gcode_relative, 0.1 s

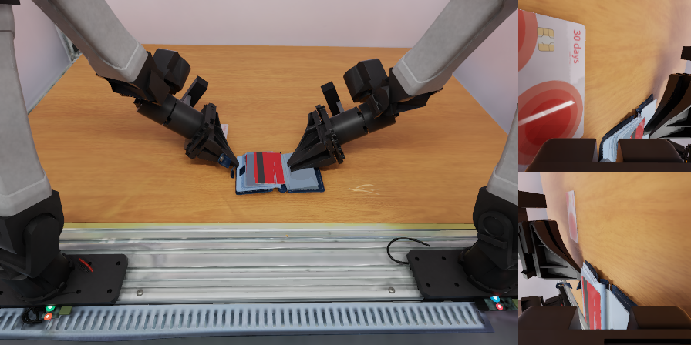R 217 -57 23, -3 88 -48, -1 -48 -88, 11. L 235 60 12, 1 -79 -62, 3 -62 79, 0. Camera -196 31 425, 70 -3 -71, -3 -100 2

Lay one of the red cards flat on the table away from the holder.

T1 G91 G1 X-0.1 Y1.7 Z-0.1
